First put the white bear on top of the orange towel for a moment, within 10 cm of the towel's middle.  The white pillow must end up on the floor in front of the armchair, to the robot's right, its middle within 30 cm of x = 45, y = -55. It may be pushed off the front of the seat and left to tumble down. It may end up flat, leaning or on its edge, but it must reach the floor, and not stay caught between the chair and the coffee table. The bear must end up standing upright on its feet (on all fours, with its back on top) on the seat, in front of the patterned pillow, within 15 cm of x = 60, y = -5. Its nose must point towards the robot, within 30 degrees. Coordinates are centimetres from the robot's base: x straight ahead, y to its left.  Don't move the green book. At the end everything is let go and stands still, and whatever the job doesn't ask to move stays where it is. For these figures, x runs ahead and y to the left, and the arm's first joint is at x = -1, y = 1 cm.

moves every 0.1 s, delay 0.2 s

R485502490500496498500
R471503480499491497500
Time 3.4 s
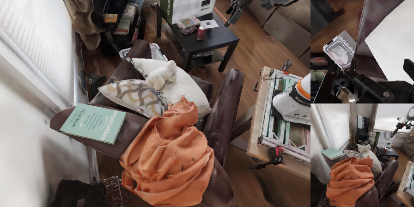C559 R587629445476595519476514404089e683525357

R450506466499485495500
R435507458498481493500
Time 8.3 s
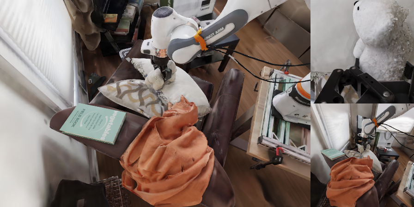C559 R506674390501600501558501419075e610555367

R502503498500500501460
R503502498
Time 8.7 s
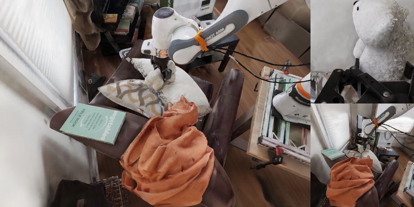C559 R506675391499600502558502419075e611554367

R503502499
R502488499
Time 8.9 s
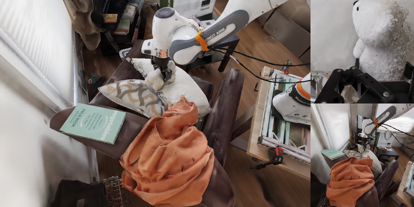C559 R506675390498600502558502419075e611554367

R503475499
R502455499
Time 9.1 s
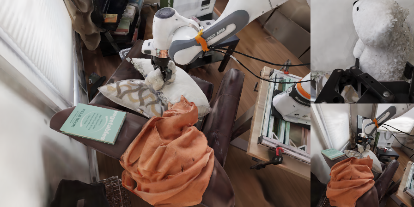C559 R506675390498600502558502419075e611554367

R502436499
R502430499
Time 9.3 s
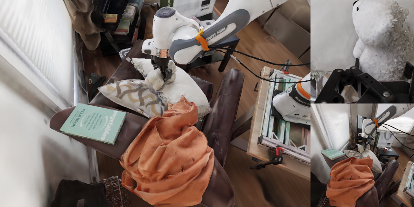C559 R506673390498600502558502419075e612553367

R501432500
R501451501
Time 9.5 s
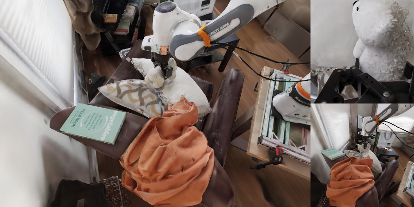C559 R506670390498600501558502419075e613552366

R500469501
R500482502
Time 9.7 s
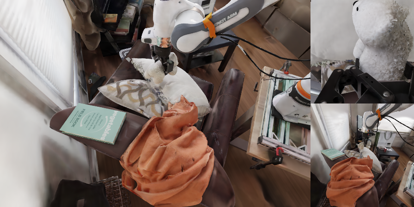C559 R506659390498600501558502419075e617548366

R499488502
R499489502
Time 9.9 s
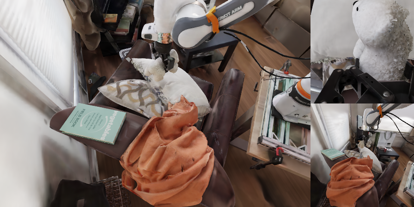C559 R507655390498600501558502419075e618546365

R498488502
R497488502
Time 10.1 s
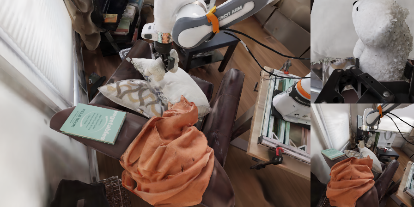C559 R507655390498600501558502419075e618546365

R497490502
R498494502
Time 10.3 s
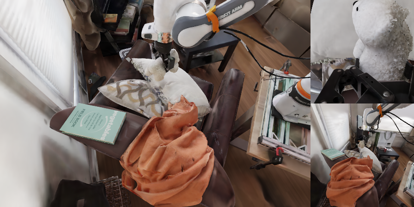C559 R507655390499600501558502419075e618546365

R500498502
hold
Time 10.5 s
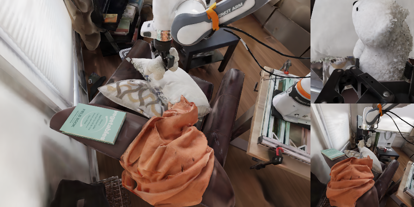C559 R506653390499600501558501419075e618546365

hold
hold
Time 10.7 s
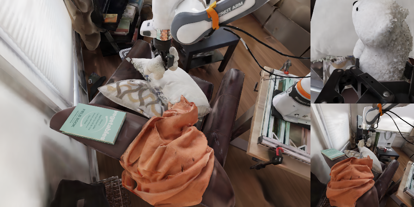C559 R506652390499600501558501419075e618546365

hold
hold
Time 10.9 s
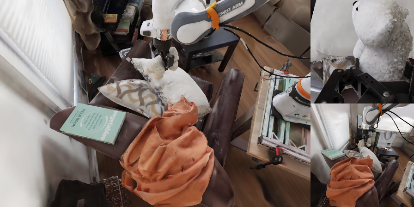C559 R506652390499600501558501419075e618546366

hold
hold
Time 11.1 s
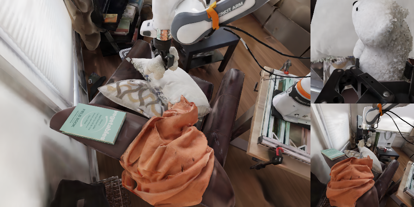C559 R506652390499600501558502419075e618546366

R502496482
R503490464
R506482439
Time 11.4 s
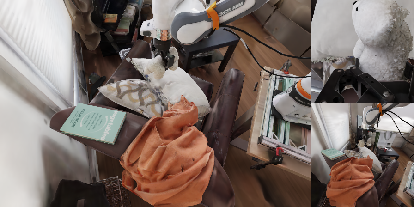C559 R506652390499600501558502419074e618546365

R509475422
R513472413
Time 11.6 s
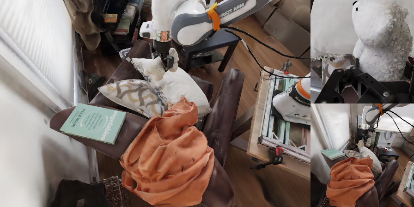C559 R506652385499600501558501419074e618546364

R515473413
R517479414
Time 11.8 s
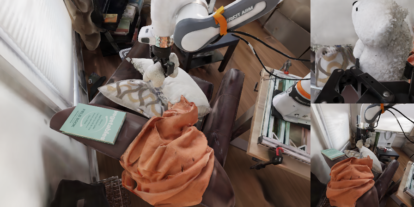C559 R506649373499600501559501419074e620544361

R517484416
R516491414500501501490
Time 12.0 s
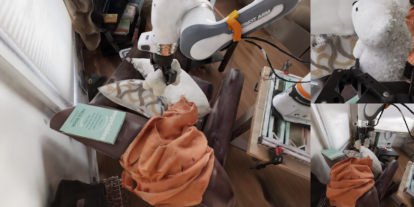C559 R507644359499600501559501419074e623542357

R515495411
R514499411499500502490
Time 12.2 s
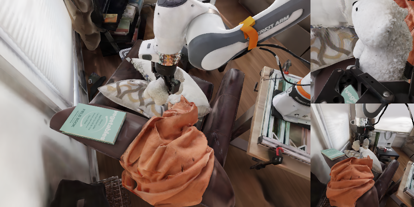C559 R509642345499600501559501419074e624541353

R512502411
R510503413
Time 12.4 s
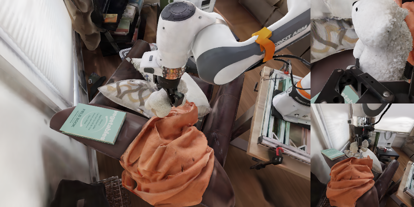C559 R511642331499600501559501419074e625540350

R507505414499500503490
R502514428499500503490
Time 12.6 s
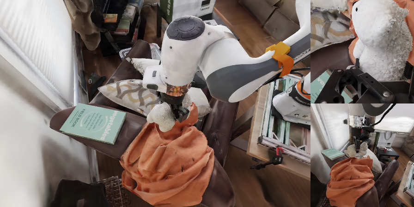C559 R514642316499600500559501420074e626540346

R497523440499501503490
R492538464499501503490
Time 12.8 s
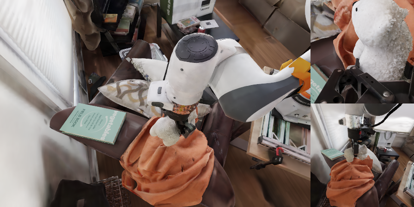C559 R516642307499600500560501420074e627540344

R489549481
R488546492
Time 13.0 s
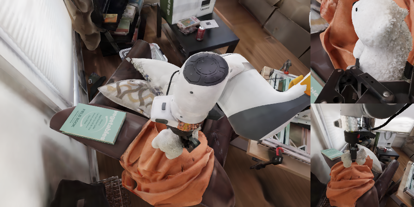C559 R518645295497600500560502420074e625542340

R490540497
R493528498
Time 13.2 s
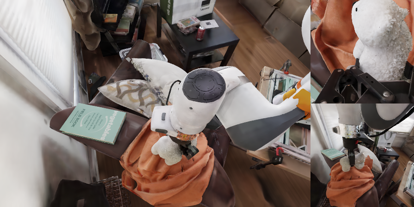C559 R518649292497600500560502420074e624543339

R494519498
R496513499
